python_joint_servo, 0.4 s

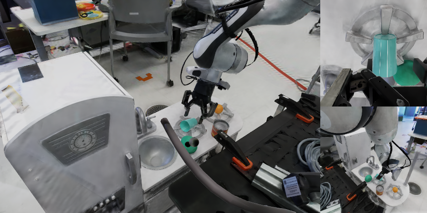R joints -26 78 21 -80 0 141 -123, 602 -1 73, -14 41 -90, -97 -25 3, 67. Camera 124 463 685, 65 -41 -64, -54 -84 0
arm.servo_j([-0.447, 1.354, 0.359, -1.399, 0.001, 2.469, -2.144])
arm.gripper.move(0.067)

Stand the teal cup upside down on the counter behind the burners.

arm.servo_j([-0.530, 1.649, 0.475, -0.938, 0.073, 2.104, -2.315])
arm.gripper.move(0.062)
